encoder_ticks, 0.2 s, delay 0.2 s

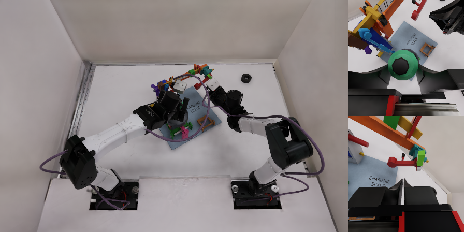R joints 20 93 41 41 -9 -30, 436 -132 151, 85 49 -18, 51 -73 45, 2. L joints -48 83 66 -22 -20 -14, 308 41 191, 75 -31 -59, -39 -92 -1, 68. Camera -169 41 950, 50 1 -87, -1 -100 -1
2279,3106,2520,2519,1945,1712,2,1503,2989,2797,1802,1818,1886,68

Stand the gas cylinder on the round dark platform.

2279,3106,2520,2519,1945,1712,1,1497,3001,2769,1863,1807,1872,27
